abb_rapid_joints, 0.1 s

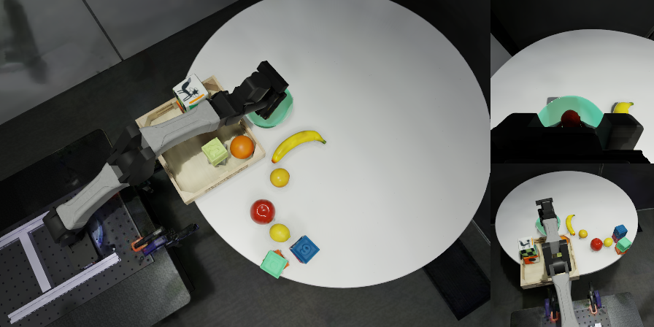R joints 5 157 137 -19 -4 -3, 674 70 76, 77 14 -62, 17 -98 0, 39. Camera 394 -290 1123, 11 21 -97, 87 -49 -1
MoveAbsJ [5.2,156.6,137.4,-19.1,-3.8,-3.0], vmax, fine, tool0;
g_MoveTo 39.0;

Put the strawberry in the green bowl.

MoveAbsJ [5.0,157.5,136.4,-18.2,-3.4,-3.0], vmax, fine, tool0;
g_MoveTo 33.7;
